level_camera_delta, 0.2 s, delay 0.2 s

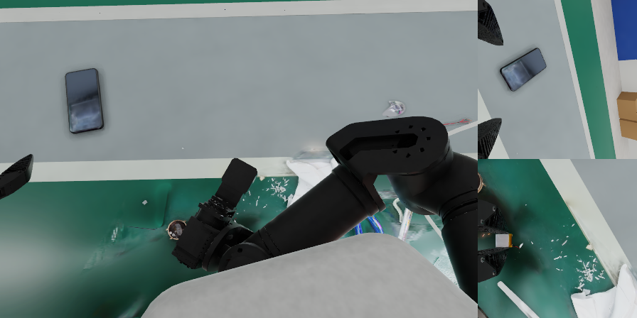R -26 806 105, 12 97 19, 87 -1 -50, 18. L -410 643 229, 31 57 76, 93 -1 -37, 92. Camera 851, 0 95 30, 100 0 0

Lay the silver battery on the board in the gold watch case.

R442499496501444500482
